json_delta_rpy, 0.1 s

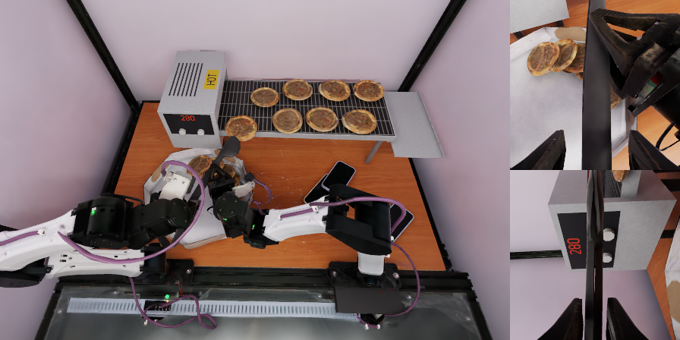R 237 133 226, 92 38 -3, -4 3 -100, 14. L 128 181 247, 68 -28 -68, -37 -93 0, 41. Camera -147 1 851, 52 2 -85, 2 -100 -2

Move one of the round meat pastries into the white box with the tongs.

{"right": {"grip": 0.00}, "left": {"position": {"x": 0.7, "y": 0.3, "z": -0.8}, "grip": 0.45}}
